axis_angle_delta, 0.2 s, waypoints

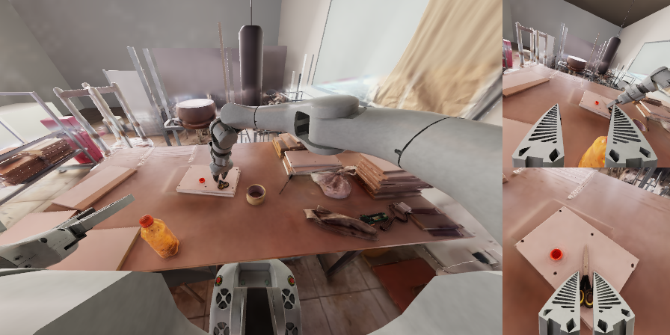R 438 194 51, 31 22 -93, 59 -81 1, 30. L 127 413 243, 94 -1 -35, 10 -94 32, 119. Base. Camera -107 25 566, 78 0 -63, 0 -100 0

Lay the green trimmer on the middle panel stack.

right rotation: 0.13 0.48 0.87 0.4; gripper: 3.1
left position: 0.0 0.0 0.0; rotation: 0.11 -0.95 0.29 0.1
base: 0.0 0.0 0.0
